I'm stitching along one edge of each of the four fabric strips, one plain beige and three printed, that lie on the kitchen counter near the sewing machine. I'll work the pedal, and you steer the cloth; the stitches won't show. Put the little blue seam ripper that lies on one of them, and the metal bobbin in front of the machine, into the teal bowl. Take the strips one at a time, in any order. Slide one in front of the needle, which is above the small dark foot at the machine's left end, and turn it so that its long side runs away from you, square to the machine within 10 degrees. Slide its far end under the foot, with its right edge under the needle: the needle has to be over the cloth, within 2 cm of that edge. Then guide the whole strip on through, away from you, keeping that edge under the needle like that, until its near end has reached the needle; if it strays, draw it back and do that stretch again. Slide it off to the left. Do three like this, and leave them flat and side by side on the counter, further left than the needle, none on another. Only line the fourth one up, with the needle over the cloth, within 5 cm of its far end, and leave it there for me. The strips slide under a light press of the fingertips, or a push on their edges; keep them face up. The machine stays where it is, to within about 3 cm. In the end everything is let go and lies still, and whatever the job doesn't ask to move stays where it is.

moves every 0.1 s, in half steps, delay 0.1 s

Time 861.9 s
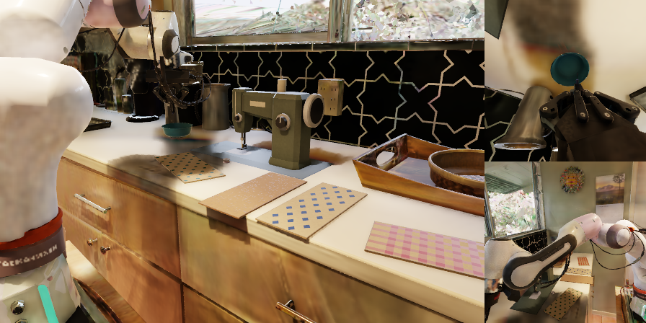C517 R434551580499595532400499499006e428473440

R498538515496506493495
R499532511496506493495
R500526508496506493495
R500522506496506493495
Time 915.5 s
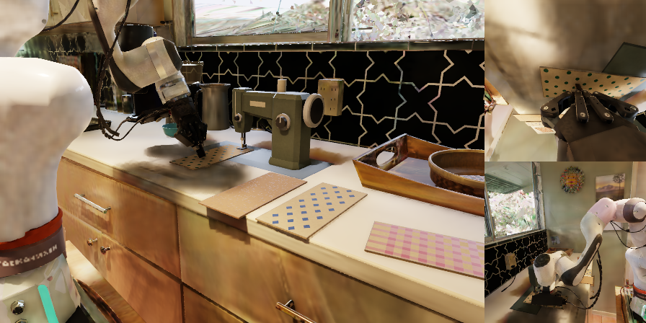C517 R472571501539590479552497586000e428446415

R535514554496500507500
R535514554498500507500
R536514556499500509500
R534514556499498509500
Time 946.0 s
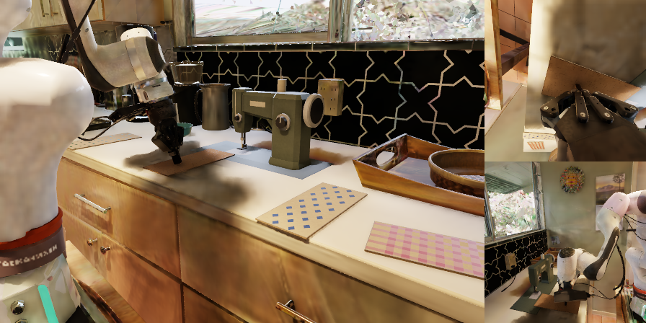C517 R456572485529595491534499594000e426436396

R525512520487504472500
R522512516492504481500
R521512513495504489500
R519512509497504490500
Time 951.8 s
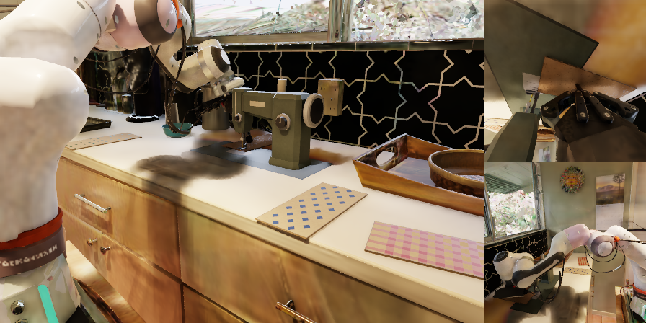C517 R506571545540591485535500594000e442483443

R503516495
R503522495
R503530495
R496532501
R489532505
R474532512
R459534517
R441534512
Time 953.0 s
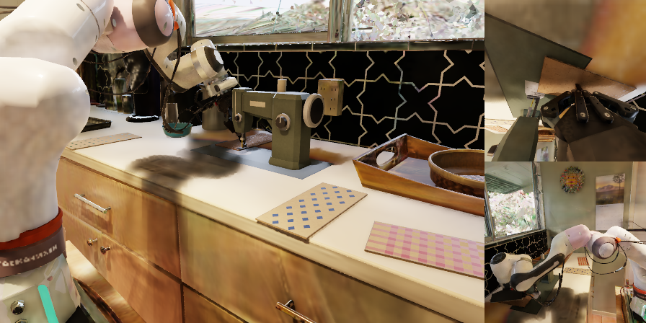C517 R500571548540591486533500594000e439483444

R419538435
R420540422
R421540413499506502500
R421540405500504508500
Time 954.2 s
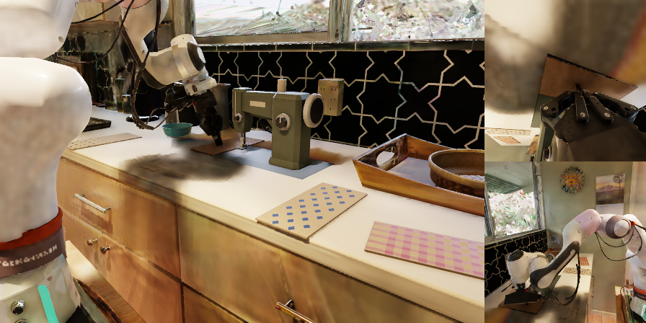C517 R480571534531595491534498594000e433461431

R418546391501504525500
R422544396498502521500
R424546402498500521500
R420550403501500523500
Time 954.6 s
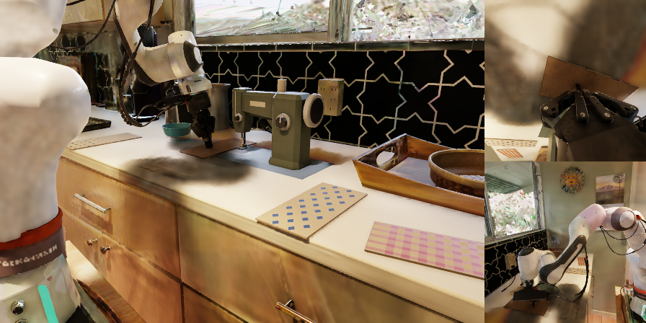C517 R472571525521598495535498594000e433453424

R416546402501500523500
R410548404501498523500
R407548407501498523500
R405546414501498523500
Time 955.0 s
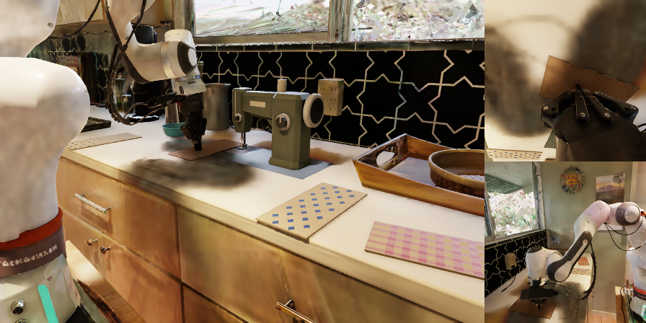C517 R464572519512599498535497594000e433449418

R403546421498500521500
R401544430497500518500
R400540439498500513500
R396540446497498509500e482486482
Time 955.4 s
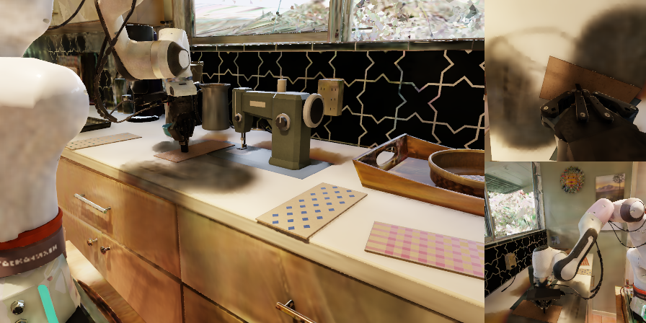C517 R455572515504600501535498594000e432445414

R382538449497498509500
R386538456495500506500
R396542463495504504500
R405540471496504501500
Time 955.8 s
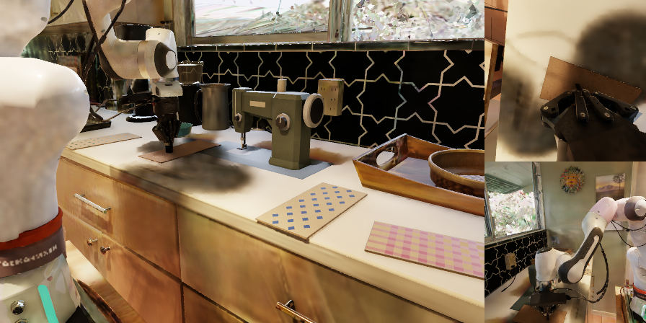C517 R442572514500600501533499594000e429444412

R409540476496506501500
R410534480496506501500
R412534485496506499500
R414536491496504499500
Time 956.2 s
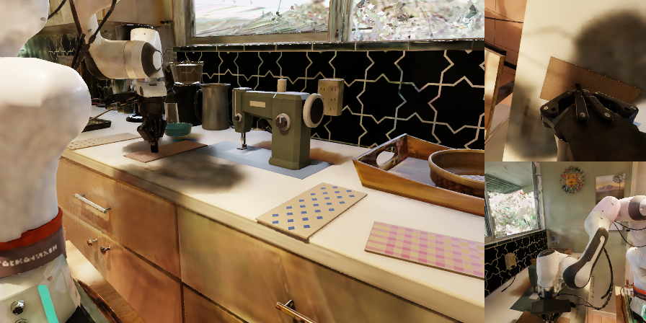C517 R430572515499600501533499594000e427444412

R418536498496504499500
R422532505495504497500
R424532513495506497500
R426534517495506497500
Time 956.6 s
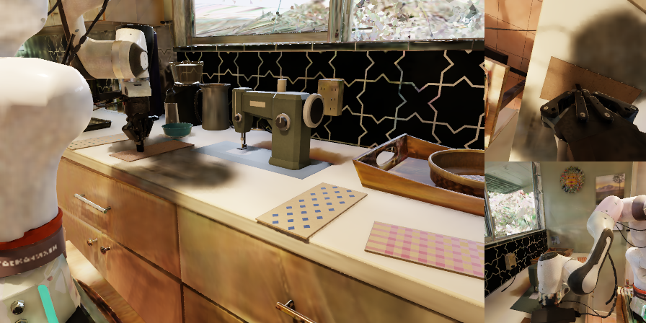C517 R419572517498600501533499594000e424444414

R425536521494506495500e477528542
R411536530494506495500
R416536532494506495500
R430534532494506495500
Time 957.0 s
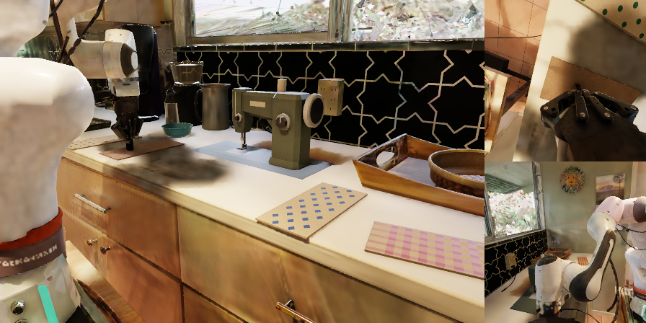C517 R408572521497600502534499594000e422447417

R444536530494506495500
R458532521494506495500
R465536517494504494500
R471534513494504494500
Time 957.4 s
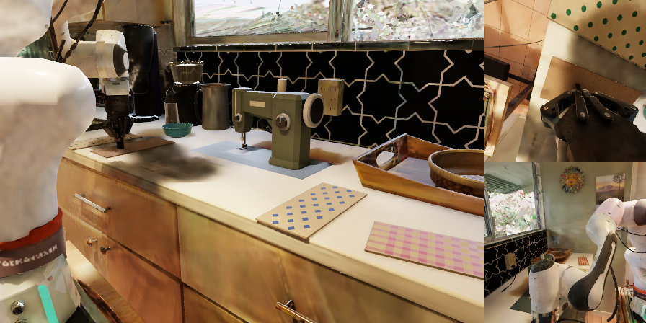C517 R400572526497600501535500594000e419450421

R474534512496504493500
R476536510496504495500
R479536506496504495500
R480534504496504495500
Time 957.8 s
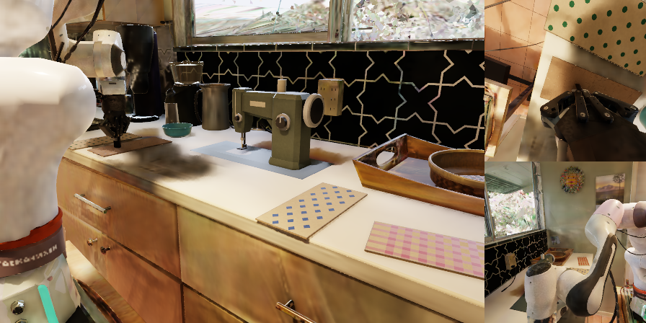C517 R397572529497600501535500594000e418452423

R480534504496504493500
R480534504496504493500
R484534501496504493500
R489534497496504495500
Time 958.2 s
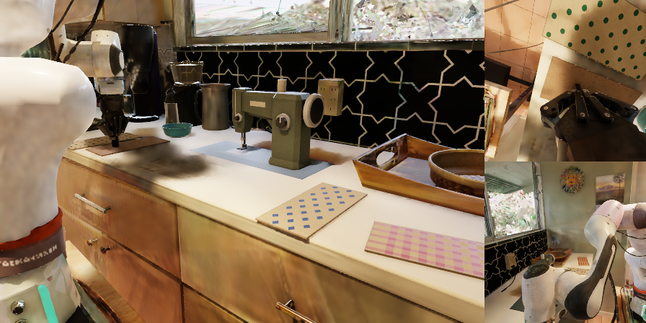C517 R394572531497600501536501593000e417453425

R494532494496504495500
R496532493496504495500
R498530492496504495500
R500500500500500500500
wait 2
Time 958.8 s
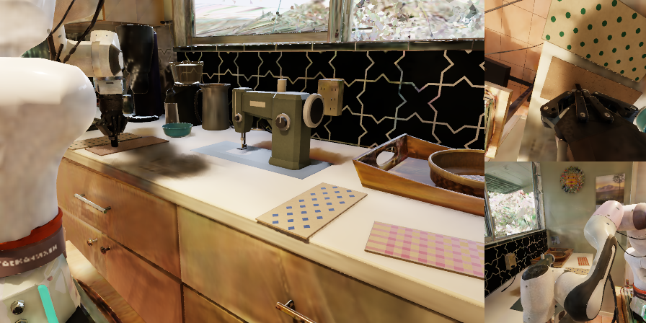C517 R394572532497600500536501593000e417453425

hold
hold
hold
hold
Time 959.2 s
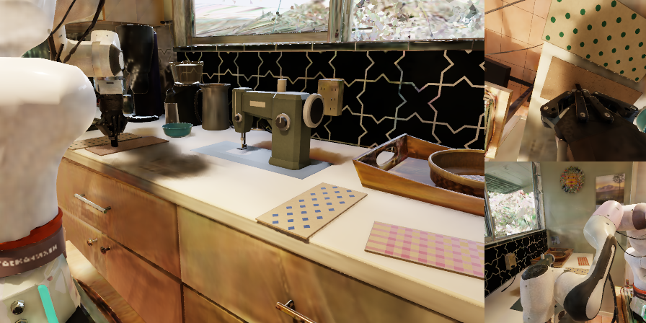C517 R394572532496600500536501593000e417453425

hold
R501486498
R503472497
R525454478
R550438458
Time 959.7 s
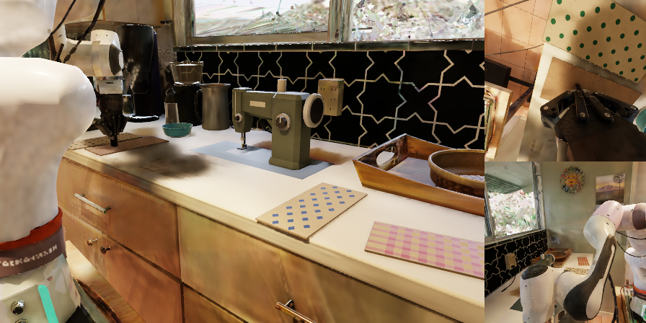C517 R393572532496600501536501593000e418453425

R570440436
R582450418
R580462406
R554474418
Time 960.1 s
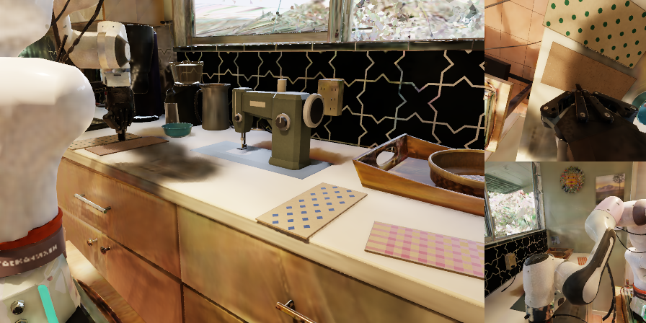C517 R403566528497600501536500593000e420449420

R551478421500502500500
R553478421
R563478418
R551480434
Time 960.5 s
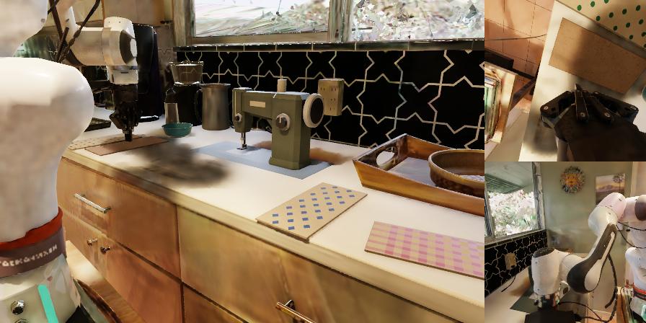C517 R411564519498600498536502593000e422444413

R555480433505504503500
R558480430505504503500
R566480423505502503500
R552480438507502502500
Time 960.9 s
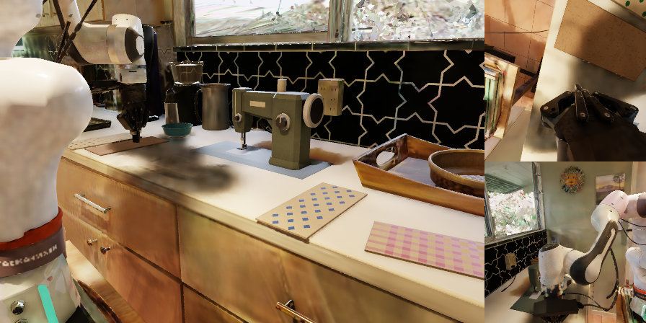C517 R420563511498600497537503593000e424441407

R553478435507502502500
R554480431507502502500
R563480424507502502500
R550482437507502502500
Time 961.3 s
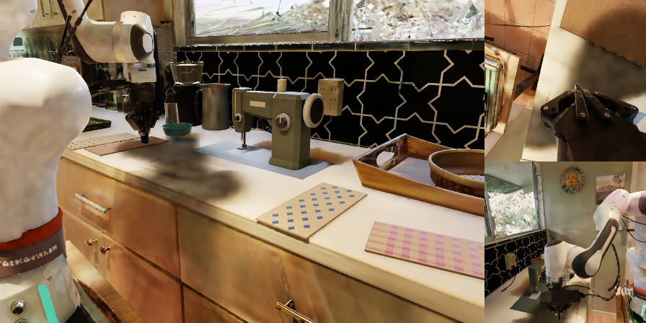C517 R429562503499600497537503593000e425438400

R551480436507502502500
R555480433507502502500
R561482427507502502500
R548484439507502502500
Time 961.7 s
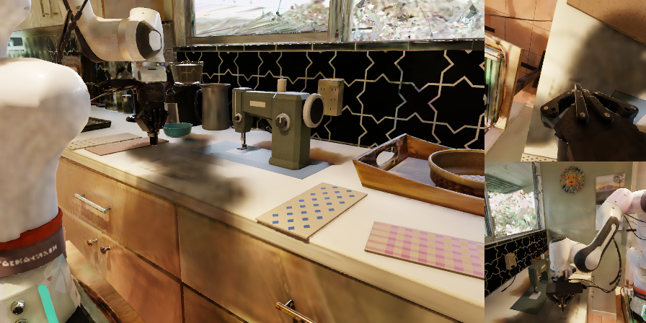C517 R438561496499600497537503593000e425436394

R550484437507504502500
R551484436507502502500
R560484429507502502500
R545484442507502502500
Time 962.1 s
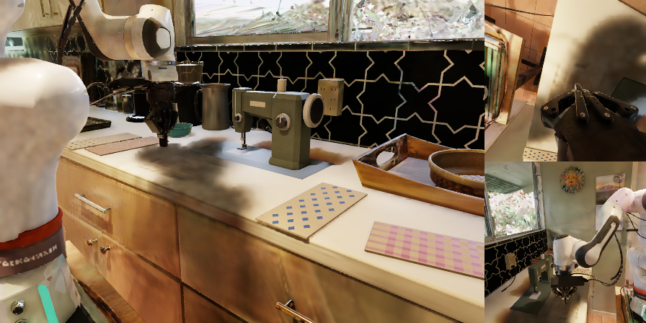C517 R447561488499600497538503593000e426434388

R548484439507502502500
R550486437506502500500
R560486429506502500500
R545488442506502500500
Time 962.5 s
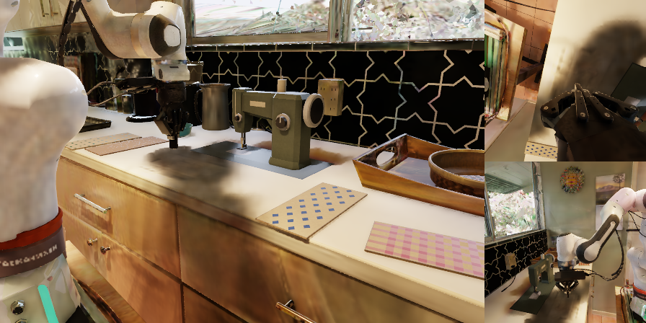C517 R455560480499600497538503592000e426433383

R550486439508502500500
R553488435508500500500
R562488429506500498500
R549488441506500498500
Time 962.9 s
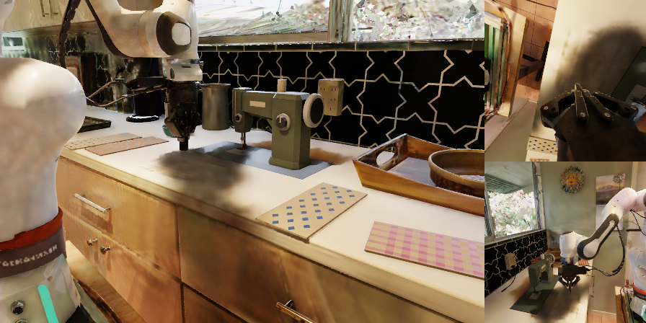C517 R464559473498600497539503592000e426432378

R551488440505500496500
R554490437505500496500
R564490428505500496500
R549492441506500498500
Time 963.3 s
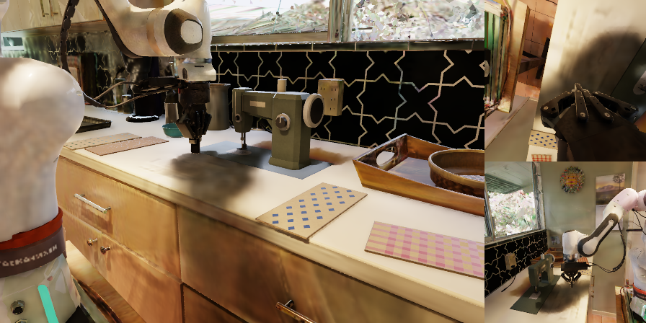C517 R472559465498600498540503592000e426432375

R550492439506500498500
R552492438505500496500
R560492431505500496500
R546492444
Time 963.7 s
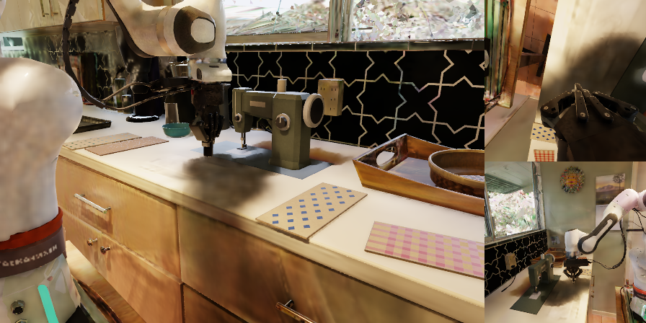C517 R481558457498600498541503591000e427432372

R547492442
R550494439
R560494431
R546494444
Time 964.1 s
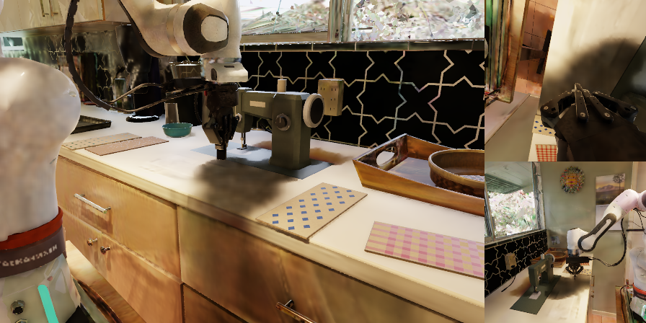C517 R490558450498600498541503591000e427432369

R548494444
R549494443
R560496436
R547494448
